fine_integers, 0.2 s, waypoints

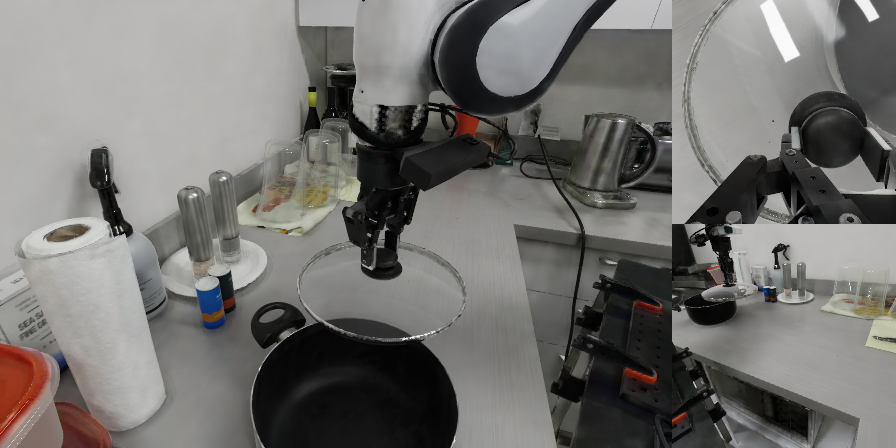R 474 279 198, -2 -1 -100, 12 99 -1, 46. Camera 242 673 486, 55 -69 -47, -78 -63 1
47427,27871,19795,-1921,-31139,116,4561

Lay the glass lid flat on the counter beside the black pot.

48030,23465,20209,-1851,-31331,57,515
